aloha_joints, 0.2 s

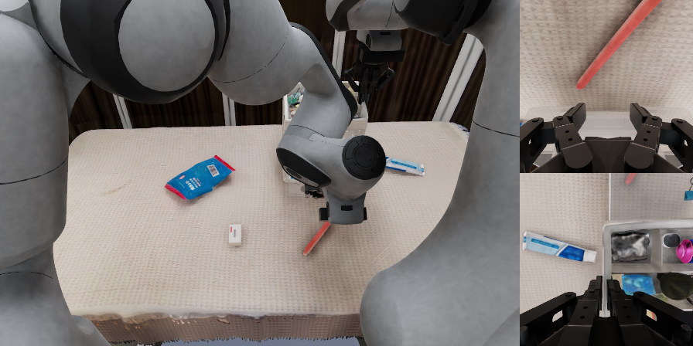R joints 0 20 -3 -101 1 121 132, 644 -269 232, -1 0 -100, -2 100 0, 5. L joints -51 23 4 -126 76 156 17, 432 -167 83, 57 1 -82, -2 100 0, 54. Camera -153 -36 675, 75 5 -66, 4 -100 -3
[-0.884, 0.406, 0.076, -2.198, 1.328, 2.717, 0.300, 0.63, 0.008, 0.348, -0.045, -1.761, 0.022, 2.105, 2.297, 0.06]

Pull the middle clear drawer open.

[-0.881, 0.404, 0.077, -2.198, 1.328, 2.719, 0.305, 0.71, 0.008, 0.348, -0.045, -1.761, 0.022, 2.105, 2.297, 0.00]
